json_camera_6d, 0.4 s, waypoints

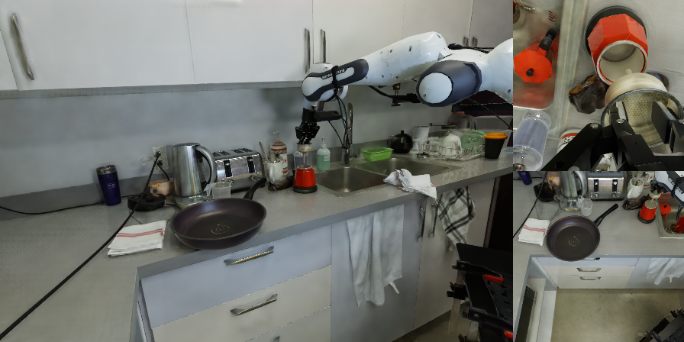R 216 -118 1120, -12 88 46, -82 17 -55, 32. Camera 573, -7 -97 -25
{"arm": {"position": [0.216, -0.118, 1.120], "rotation": [0.560, 0.441, -0.702, -0.820, 0.169, -0.547], "gripper": 0.032}}

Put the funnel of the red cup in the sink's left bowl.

{"arm": {"position": [0.219, -0.123, 1.123], "rotation": [0.549, 0.432, -0.716, -0.832, 0.197, -0.519], "gripper": 0.070}}
